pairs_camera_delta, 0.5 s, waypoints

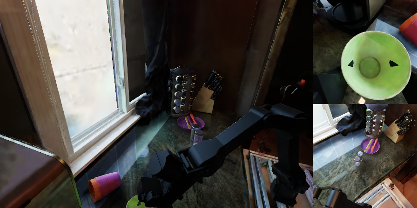R -43 321 428, -67 73 15, -23 -39 89, 62. Camera 546, 1 -92 -40

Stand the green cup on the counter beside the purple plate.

position x=+46 y=-74 z=+161 rotation rx=-1.2 ry=+13.3 rz=+4.6 grip=-10
